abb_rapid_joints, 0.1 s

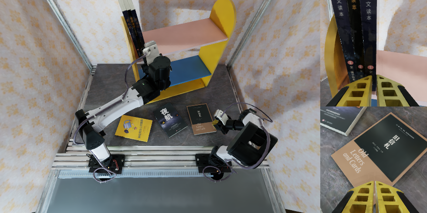R joints -41 78 38 -56 -41 -99, 201 -332 65, 36 55 -75, 83 -55 -1, 0. L joints -50 101 100 1 -75 -8, 387 53 437, 93 36 0, 36 -92 16, 4. Camera -112 1 854, 48 0 -87, -1 -100 0
T_ROB_R: MoveAbsJ [-41.2,78.0,38.1,-56.2,-41.4,-99.4], vmax, fine, tool0;
T_ROB_R: g_MoveTo 0.0;
T_ROB_L: MoveAbsJ [-49.8,100.5,100.5,1.3,-74.7,-7.7], vmax, fine, tool0;
T_ROB_L: g_MoveTo 4.2;

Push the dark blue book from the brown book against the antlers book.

T_ROB_L: MoveAbsJ [-49.3,100.6,100.8,0.2,-74.8,-8.1], vmax, fine, tool0;
T_ROB_L: g_MoveTo 3.2;
